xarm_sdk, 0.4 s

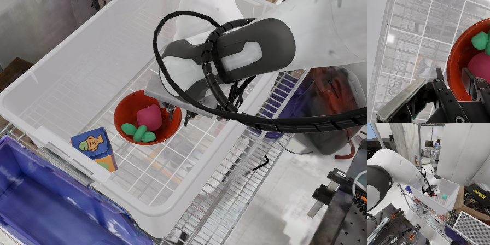R 708 -26 82, 8 15 -99, 94 32 12, 33. Camera 385 388 840, 34 -45 -83, -80 -60 0
arm.set_servo_cartesian([708.4, -25.7, 82.1, 172.9, -6.8, 109.4])
arm.set_gripper_position(314)

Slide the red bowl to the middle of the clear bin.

arm.set_servo_cartesian([715.1, -23.9, 57.4, 172.1, -6.5, 109.5])
arm.set_gripper_position(313)
